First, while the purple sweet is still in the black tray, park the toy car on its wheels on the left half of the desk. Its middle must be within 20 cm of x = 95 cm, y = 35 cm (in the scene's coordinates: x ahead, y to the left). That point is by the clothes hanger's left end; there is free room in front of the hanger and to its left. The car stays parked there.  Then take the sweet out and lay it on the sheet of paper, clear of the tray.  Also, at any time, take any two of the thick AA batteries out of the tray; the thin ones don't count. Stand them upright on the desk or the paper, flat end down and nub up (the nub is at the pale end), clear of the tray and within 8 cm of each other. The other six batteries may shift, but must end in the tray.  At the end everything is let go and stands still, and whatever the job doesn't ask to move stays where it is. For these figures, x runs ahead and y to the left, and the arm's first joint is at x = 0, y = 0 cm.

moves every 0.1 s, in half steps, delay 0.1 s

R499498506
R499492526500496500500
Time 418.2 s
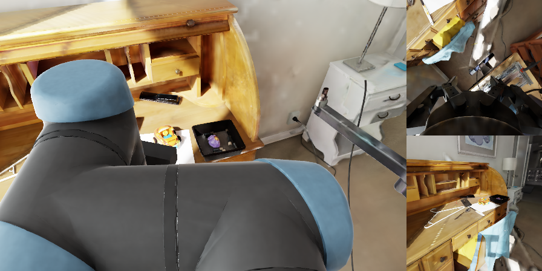C544 R476606294501600497596498473085

R497482560500490500500
R495474600500482500500
R492468644500474500500
R489468688500468502500
R486474728500462502500
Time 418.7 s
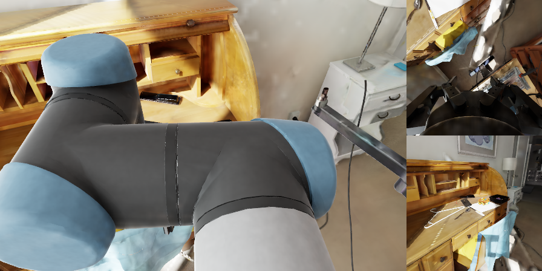C544 R476603305501600497598499479085

R482490764500456502500
R486498714500464502500
R483518734500462502500
R481542753500458502500
R485542704500466500500
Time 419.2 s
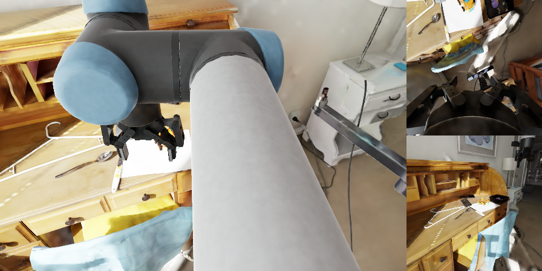C544 R474601339500600498600500499085

R481566733502460500500
R481596751502456500500
R483584701500464500500
R482614723500460500500
R482644729500458502500
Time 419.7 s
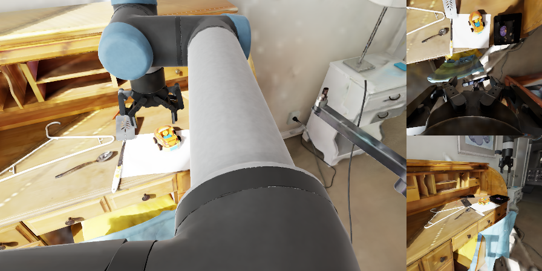C544 R471610374500600498598500519085

R485622683500466502500
R484650691500462502500
R482672689500460500500
R485642647500468500500
R485662647500468500500
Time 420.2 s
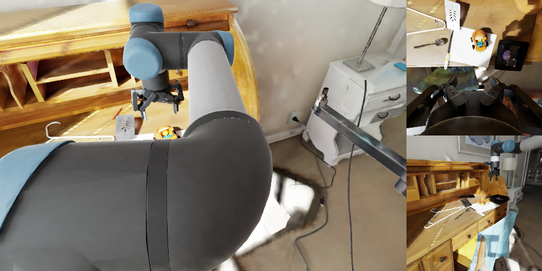C544 R469630404500600499593500538085

R486670637500468500500
R487680629500468500500
R487676615500468500500
R489656593500472500500
R490622565500478500500
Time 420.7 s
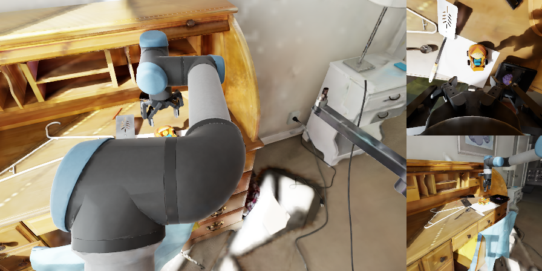C544 R467654425500600499585500552085

R493582541500486500500
R496550522500492500500
R495530509
R496518504
R496512500
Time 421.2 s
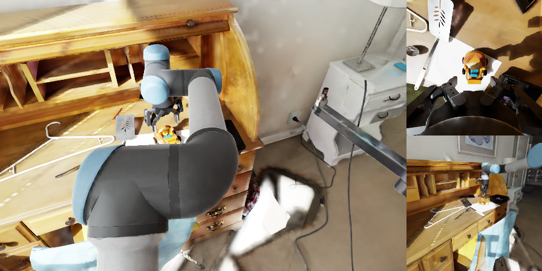C544 R467666431500600500581500558085

R496508500
R498506500
R498504500
hold
hold
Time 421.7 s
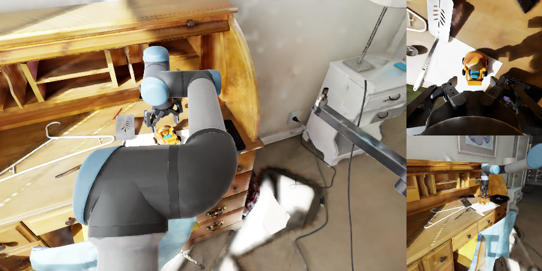C544 R466667432500600500581500559085

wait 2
R502510500500504500500
R502522504500506500500
R503534506500510500500
R503542508500512500500
R505538509500510500500
R505540507500508500500
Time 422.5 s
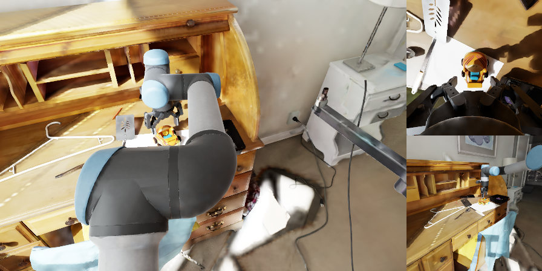C544 R466671432500600499583500556085

R504542504
R504544504
R504544502
R504544502
R504542500
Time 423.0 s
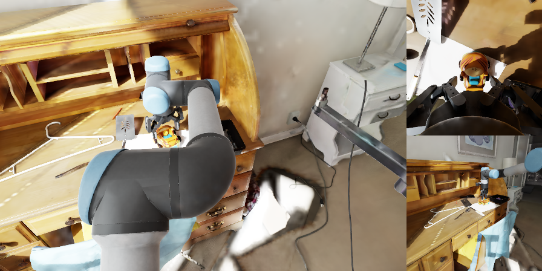C544 R466676433500600499584500554085

R504534500
R504528498
R504520498
R504514498
R504510498500502500460
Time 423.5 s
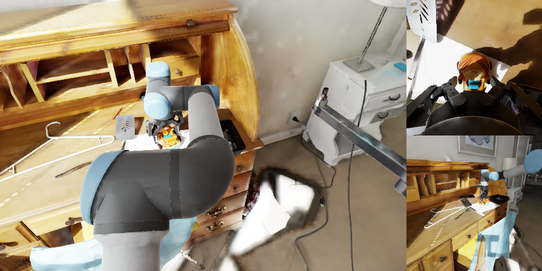C544 R466681433500600499584500554085

R504506498500502500460
R504504500500502500460
R504502500
R504500500500500500460
R504500500500500500460
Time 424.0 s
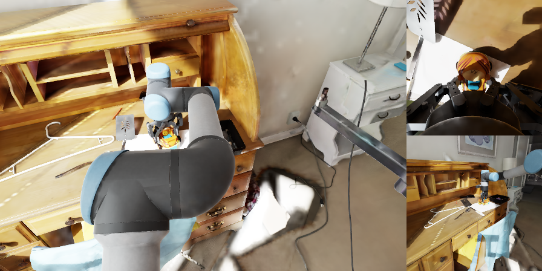C544 R466682433500600500585500553070

R502500500500500500460
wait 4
R502466500
R502434500
R502392500
R502354502
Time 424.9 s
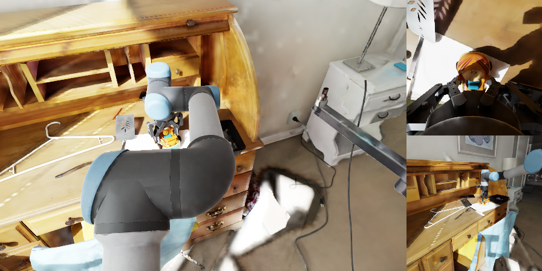C544 R466680432500600499585500553070

R500372502
R500400502
R500432502
R500456504
R500468504
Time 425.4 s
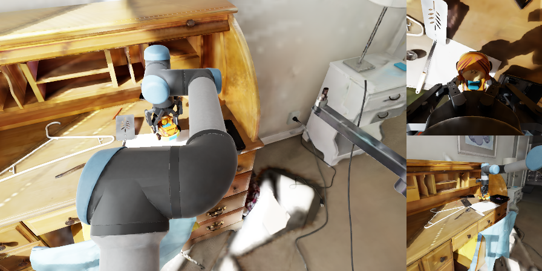C544 R467666432500600498585501553070

R500476504
R500486502
R500494502
hold
R498504500
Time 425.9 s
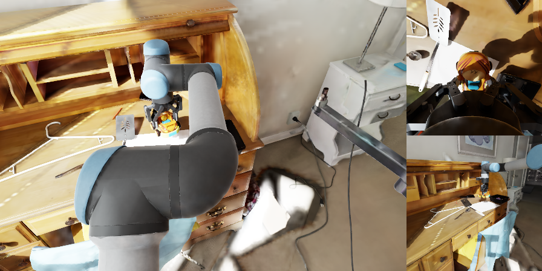C544 R467662433500600500585500553070

R498506500
R498506500
R498506500
R498506500
R498506498
R498506498
R498506498
R500506498
R500506498
R500504498
R500504500
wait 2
